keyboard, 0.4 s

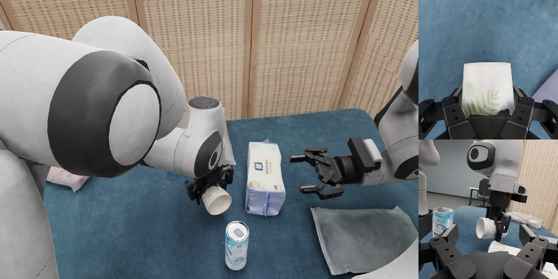R 210 593 529, -100 0 -8, -8 -16 98, 85. L -16 702 547, 2 100 0, 89 -2 45, 62. Camera 771, -2 66 75, 100 3 0

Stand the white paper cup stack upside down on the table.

L> d3 r11 s1 i1 e28 l1
